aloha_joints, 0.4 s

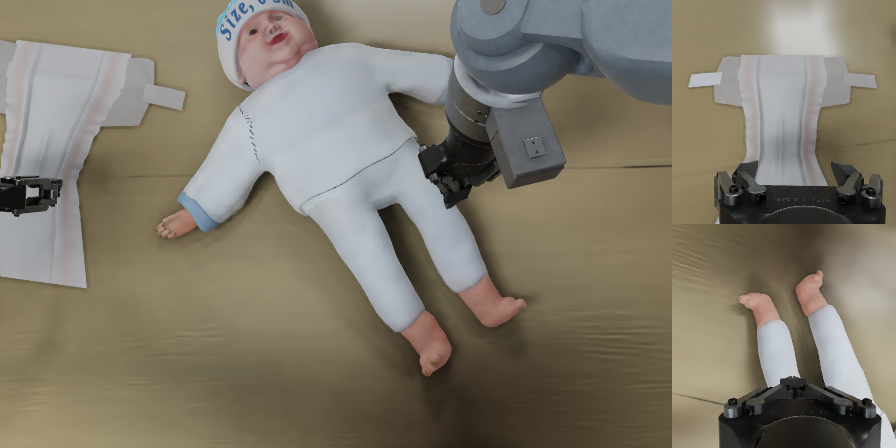R joints -126 -61 82 103 -3 38 -51, 400 -87 140, -9 5 -99, -23 97 7, 0. L joints 108 17 -43 -107 -106 19 -14, 475 391 71, 49 -9 -87, -18 -98 0, 81. Camera 101 44 948, 33 -1 -94, -4 -100 0
[1.891, 0.305, -0.754, -1.875, -1.849, 0.335, -0.240, 0.78, -2.201, -1.064, 1.428, 1.790, -0.055, 0.670, -0.887, 0.00]

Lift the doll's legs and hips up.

[1.891, 0.305, -0.754, -1.875, -1.849, 0.335, -0.240, 0.77, -2.216, -1.112, 1.460, 1.802, -0.172, 0.713, -0.866, 0.00]
